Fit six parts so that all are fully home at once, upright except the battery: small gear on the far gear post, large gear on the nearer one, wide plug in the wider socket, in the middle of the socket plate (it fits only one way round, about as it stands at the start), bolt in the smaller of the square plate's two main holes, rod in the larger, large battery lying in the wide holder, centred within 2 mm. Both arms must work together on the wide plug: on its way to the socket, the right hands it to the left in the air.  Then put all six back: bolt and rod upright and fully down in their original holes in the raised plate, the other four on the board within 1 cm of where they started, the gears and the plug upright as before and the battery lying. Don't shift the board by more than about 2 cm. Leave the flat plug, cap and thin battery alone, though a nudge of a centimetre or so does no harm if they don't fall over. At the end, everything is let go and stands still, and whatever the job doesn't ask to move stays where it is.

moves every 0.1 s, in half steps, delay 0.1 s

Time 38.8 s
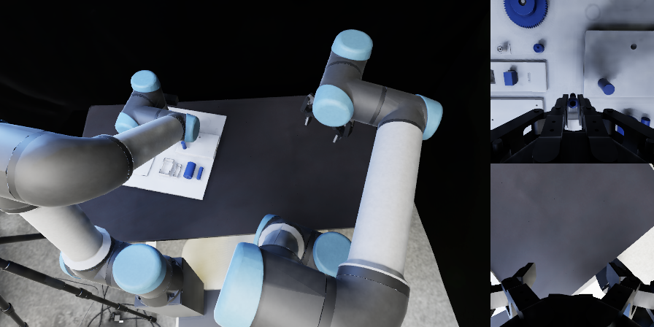C560 R551681378500600500576500436085 L419739407500600500598500480011

L388534445
L433524467
L463514481
L491504494
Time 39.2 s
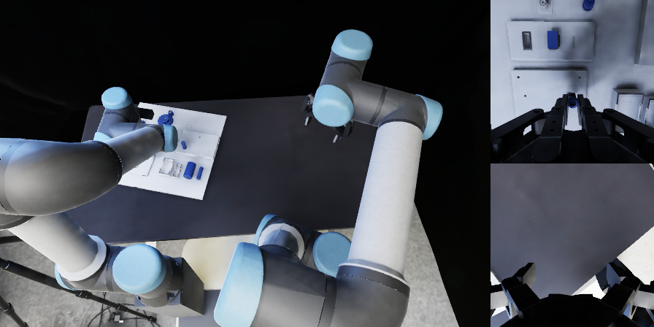C560 R551681378500600500576500436085 L405743400500600501598500480011

L495502495
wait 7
L498500498498500498490
hold
hold
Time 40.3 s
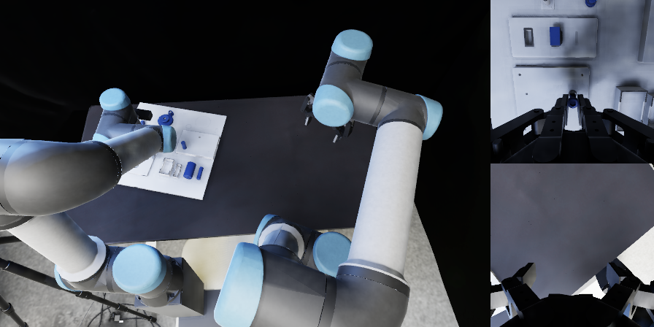C560 R551681378500600500576500436085 L404743399501600500598499480011

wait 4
L500502500
L500506500
L500504500
hold
hold
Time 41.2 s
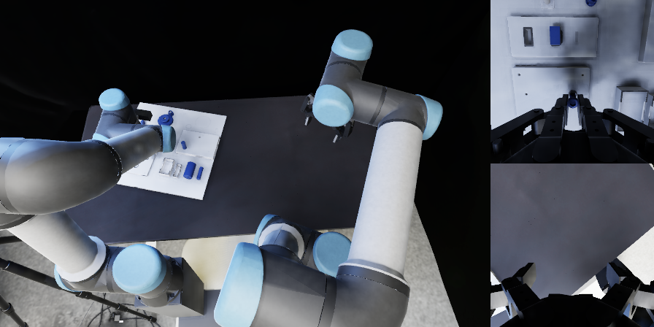C560 R551681378500600500576500436085 L404744399501600500598499480011

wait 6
L500500500502500500490
hold
hold
hold
hold
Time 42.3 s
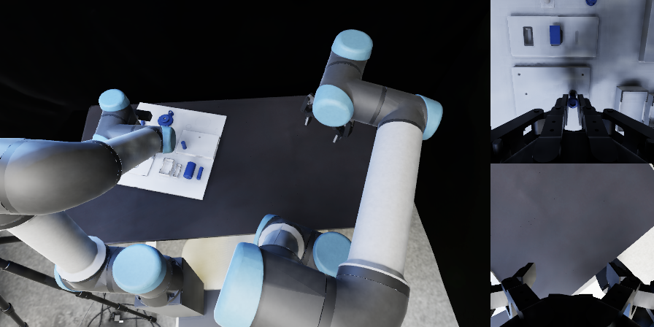C560 R551681378500600500576500436085 L404744399501600501598499480011

hold
hold
L500502502
L500504500
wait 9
L500500500500500498490
hold
hold
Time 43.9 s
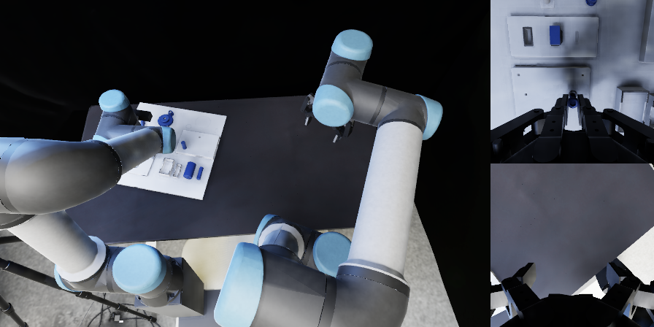C560 R551681378500600500576500436085 L404744399502600501598498480011

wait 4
L500502500
L500504500
hold
hold
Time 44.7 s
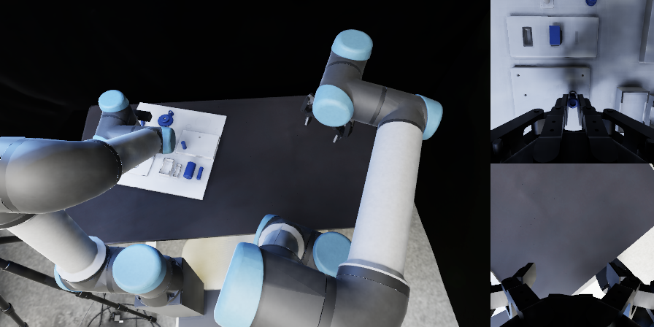C560 R551681378500600500576500436085 L404745399502600501598498480011

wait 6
L500502500
L500506500
L500508500
L500508500
L500510500
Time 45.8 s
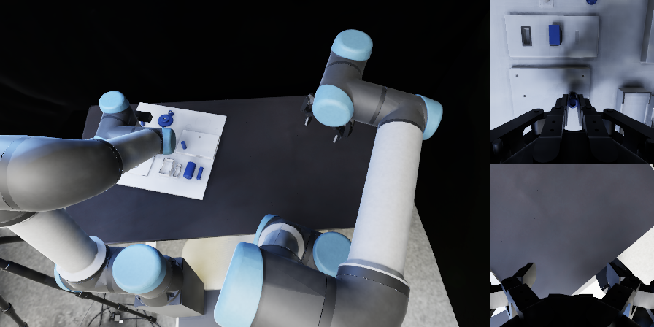C560 R551681378500600500576500436085 L404746399502600501598498480011

L500512500
L500508500
hold
hold
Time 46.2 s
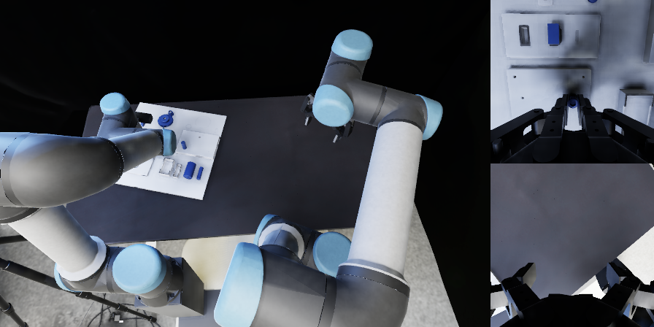C560 R551681378500600500576500436085 L404747399502600501598498480011

hold
L500500500500500500515
L500500500500500500515
L500496500500500500515
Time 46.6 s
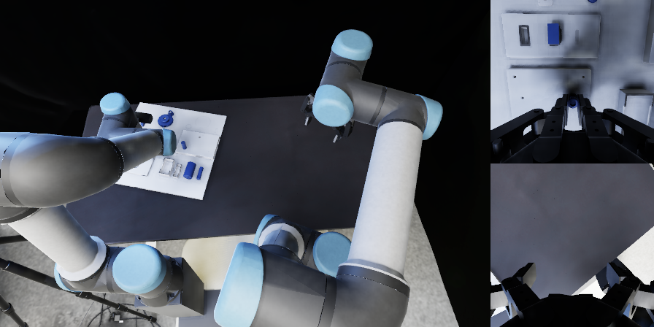C560 R551681378500600500576500436085 L404747399502600501598498480020

L500492500500500500507
L506468501
L511446506
L549436519500500500509
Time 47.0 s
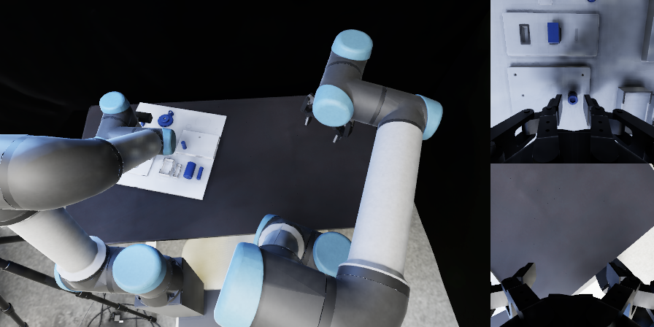C560 R551681378500600500576500436085 L405743399502600500598498480027

L582446531500500502509
L624468543502500502508
L639484550
L634494547502500502500
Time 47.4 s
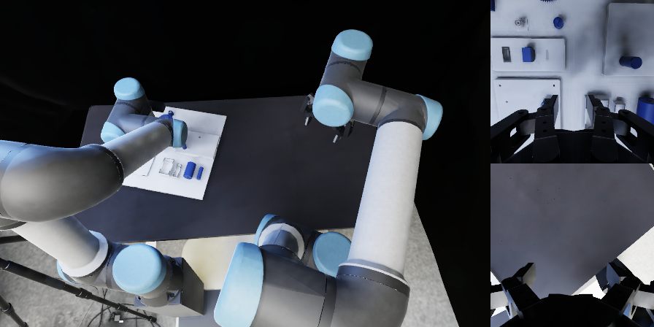C560 R551681378500600500576500436085 L423737405501600500598499480036

L616496544
L570496527
L540498515
L511498504
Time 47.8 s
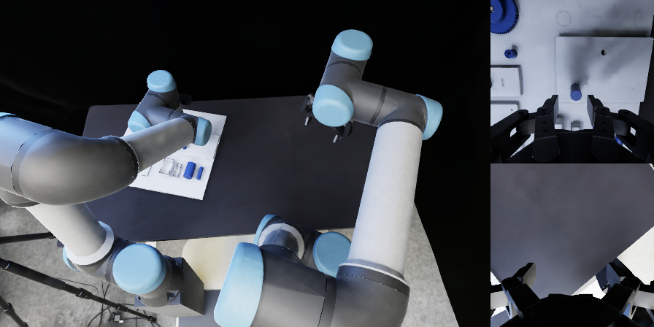C560 R551681378500600500576500436085 L438737410500600500598500481036

L508498503
L503498505
L501498504
L501498504
hold
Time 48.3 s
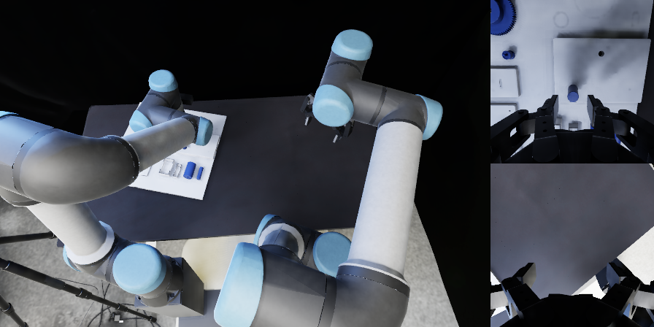C560 R551681378500600500576500436085 L439737410500600500598500481036

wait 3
L502514500
L502530500
L500542500
L498546498
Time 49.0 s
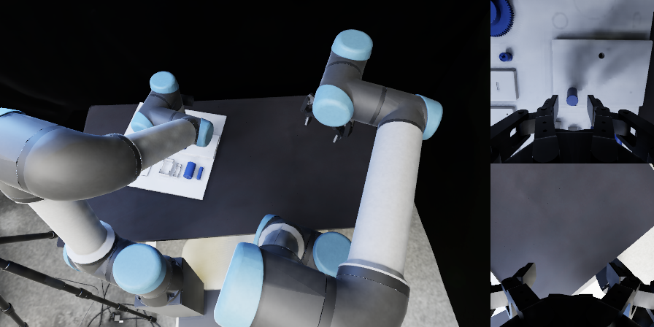C560 R551681378500600500576500436085 L439740411500600501598500481036

L498534498498500500494
L498524498498500500494
L498510498500500500488
L498508498500500500493
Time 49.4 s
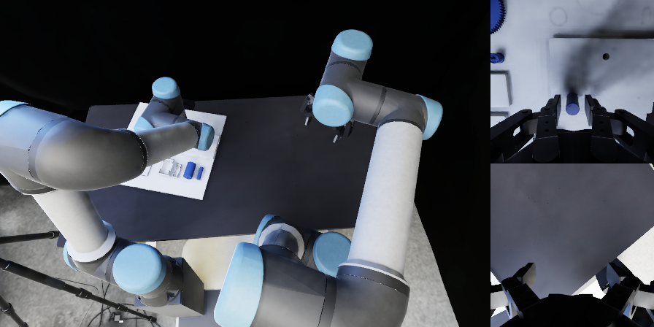C560 R551681378500600500576500436085 L439745411500600500598500481029

L499504496500500500493
hold
hold
hold
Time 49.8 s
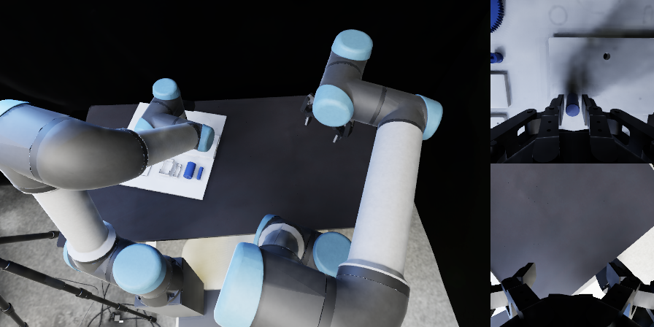C560 R551681378500600500576500436085 L439746411500600500598500480022

hold
L500498500500500500477
L500498500500500500477
L500496500500500500479
L500494500500500500485
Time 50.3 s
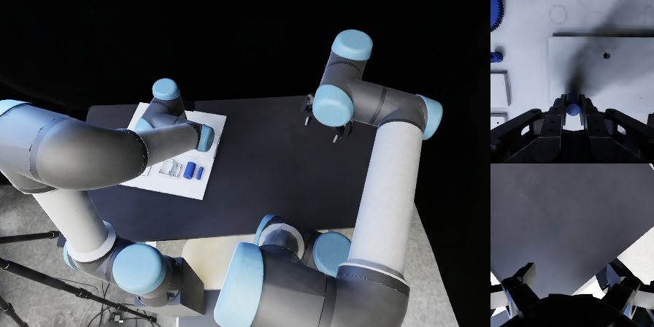C560 R551681378500600500576500436085 L439745411500600500598500480015

L500486500500500500485
L500478502500500500485
L500458502
L502442502
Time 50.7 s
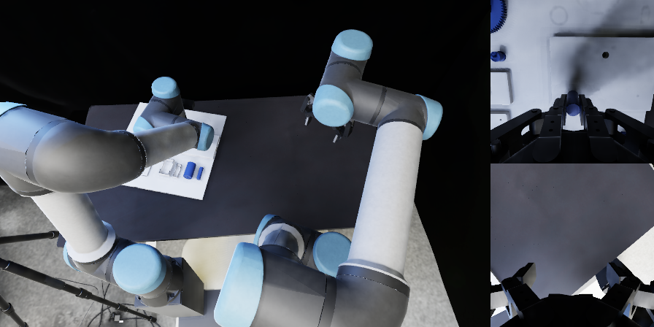C560 R551681378500600500576500436085 L439742411500600500598500480015

L492448499
L483466495
L441488477
L406496460
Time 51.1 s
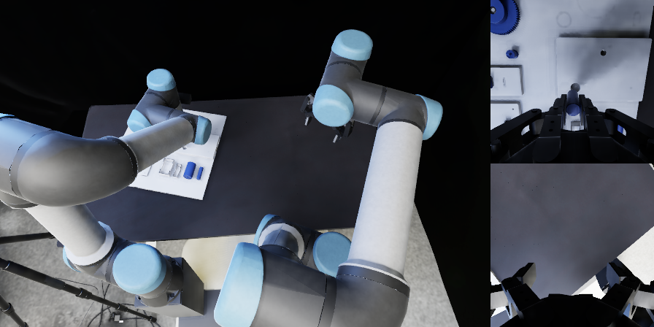C560 R551681378500600500576500436085 L436735409500600500598500480015

L368502443
L359502440
L355512439
L356520441
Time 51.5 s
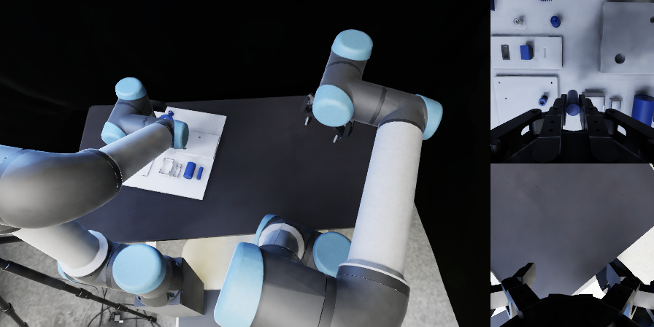C560 R551681378500600500576500436085 L411736399500600500598500480015

L391530454
L421532467
L466526484
L485516493
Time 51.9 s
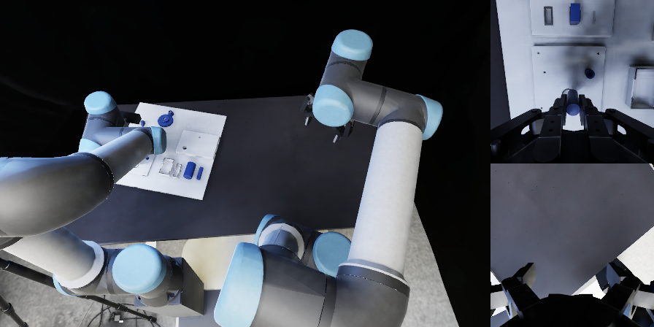C560 R551681378500600500576500436085 L394741392500600501598500481015

L500506498
L500504500
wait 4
L500500498
L500500498498500502490
hold
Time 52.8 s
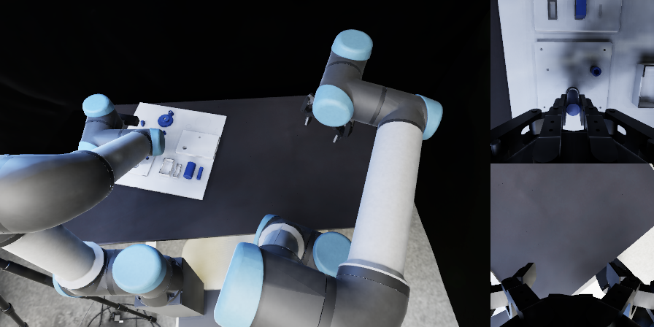C560 R551681378500600500576500436085 L395742392500600500598500481015

hold
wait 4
L500502500
L500504500
hold
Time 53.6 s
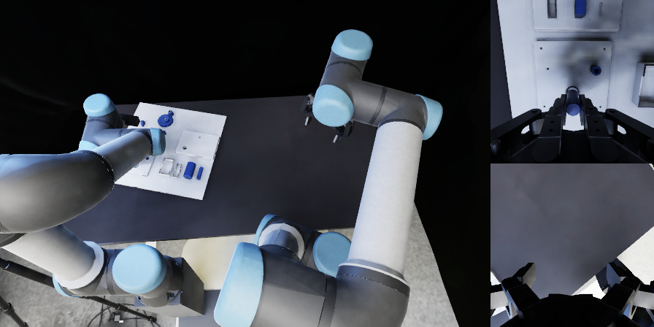C560 R551681378500600500576500436085 L395742392500600499598500481015

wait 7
L500504500
L500506500
L500508500
L500508500
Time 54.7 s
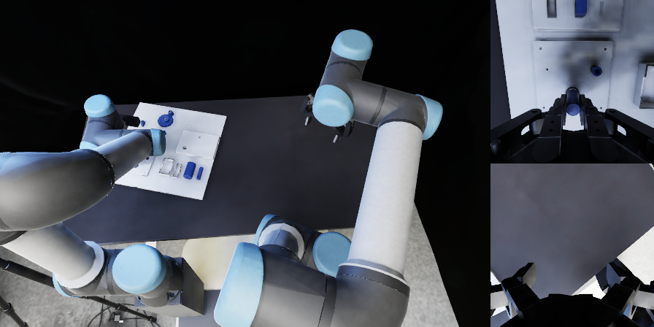C560 R551681378500600500576500436085 L395743392500600499598500481015

L500508500
L500508500
L500508500
L500510500
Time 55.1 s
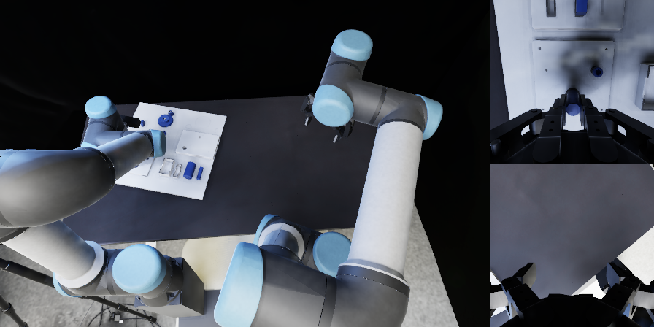C560 R551681378500600500576500436085 L395744392500600499598500481015

L500508500
L500504500
hold
hold
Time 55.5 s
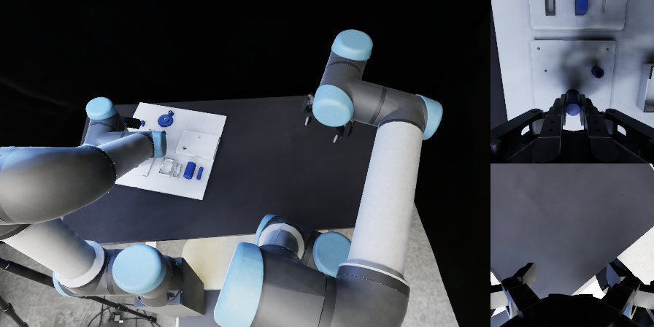C560 R551681378500600500576500436085 L395745392500600499598500481015

L500500500500500500515
L500500500500500500515
L500496500500500500515
L500494500500500500507
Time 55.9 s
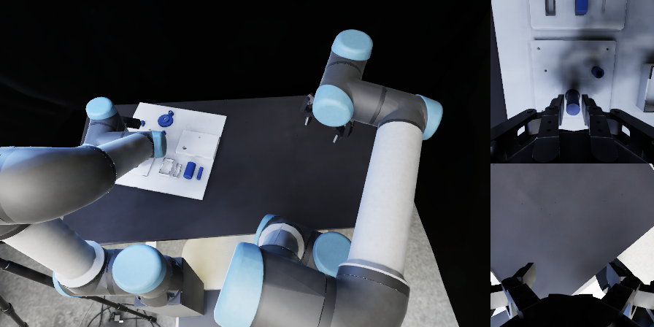C560 R551681378500600500576500436085 L395745392500600499598500481030

L500474500
L500454502
L510446502
L520454500
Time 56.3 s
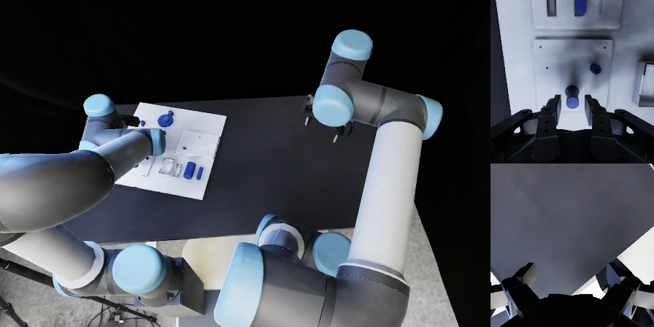C560 R551681378500600500576500436085 L395740391500600499598500481030

L564474493502500500523
L598486489502500500523
L635496484502500498522
L643496484502500498509
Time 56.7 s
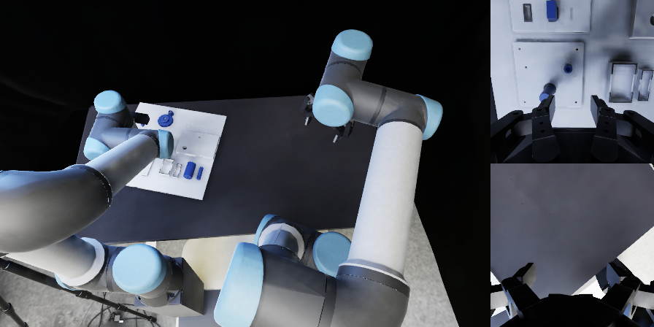C560 R551681378500600500576500436085 L410737389499600499598500481053

L654502481
L654508481
L633516482
L613518484
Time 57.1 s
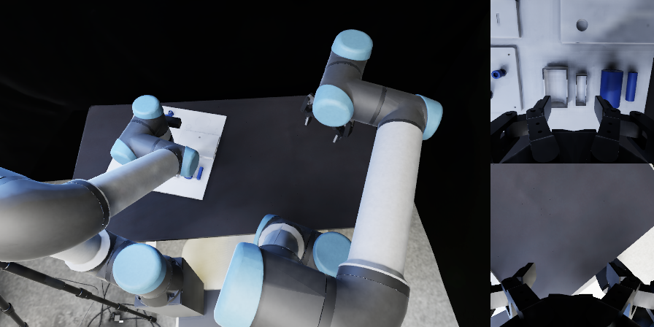C560 R551681378500600500576500436085 L437739386500600500598500480053

L567514492
L537508497
L508502499
L504500499
